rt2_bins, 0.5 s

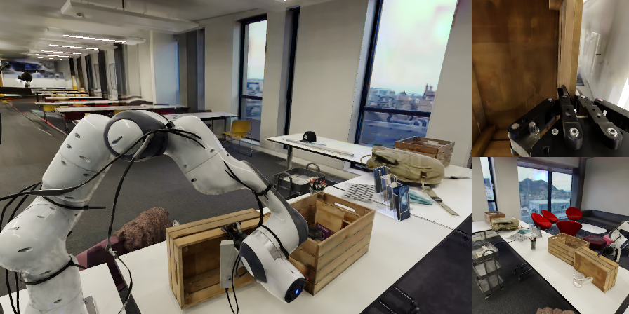R 482 -59 226, 9 99 -7, 1 6 100, 10. Camera 22 -729 705, 57 78 -26, 81 -59 3

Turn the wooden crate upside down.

0 128 128 113 135 128 128 254
